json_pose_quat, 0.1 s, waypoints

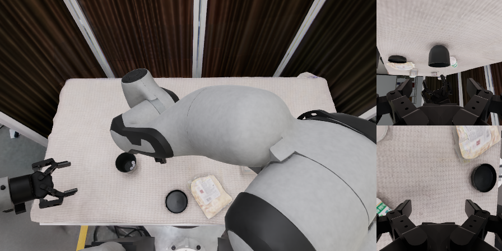R 364 77 97, -29 -16 -94, -96 0 29, 85. L 262 365 136, 37 -80 -47, 91 42 0, 85. Camera 110 -4 879, 41 0 -91, 0 -100 1
{"right": {"position": [0.364, 0.077, 0.097], "rotation": [0.159, 0.704, -0.690, -0.049], "gripper": 0.085}, "left": {"position": [0.262, 0.365, 0.136], "rotation": [0.433, 0.462, 0.722, -0.277], "gripper": 0.085}}

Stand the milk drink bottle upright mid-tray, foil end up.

{"right": {"position": [0.422, 0.081, 0.091], "rotation": [0.036, 0.823, -0.550, -0.141]}, "left": {"position": [0.262, 0.364, 0.136], "rotation": [0.433, 0.465, 0.720, -0.278]}}
